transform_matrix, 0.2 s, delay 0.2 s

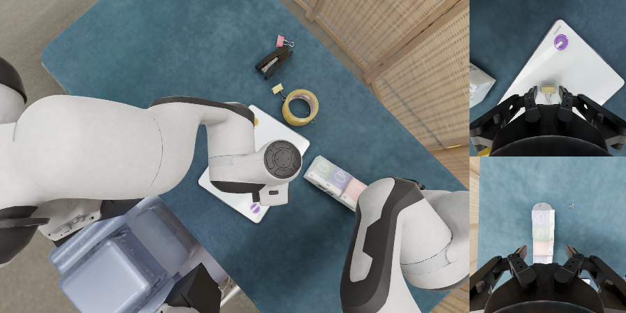R 634 -291 137, 0 1 -100, -94 -33 0, 85. L 462 -39 30, -3 -1 -100, -83 56 2, 49. Camera 376 -20 841, 7 8 -99, 78 -62 0
right matrix: 0.334 -0.942 0.001 0.634 -0.942 -0.334 0.006 -0.291 -0.006 -0.003 -1.000 0.137; gripper: 0.085
left matrix: -0.556 -0.831 -0.027 0.462 -0.831 0.556 -0.010 -0.039 0.023 0.016 -1.000 0.030; gripper: 0.049

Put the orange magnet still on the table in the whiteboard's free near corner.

right matrix: 0.335 -0.942 0.001 0.634 -0.942 -0.335 0.007 -0.291 -0.006 -0.003 -1.000 0.137
left matrix: -0.584 -0.812 -0.003 0.472 -0.812 0.584 0.004 -0.035 -0.001 0.004 -1.000 0.079; gripper: 0.085
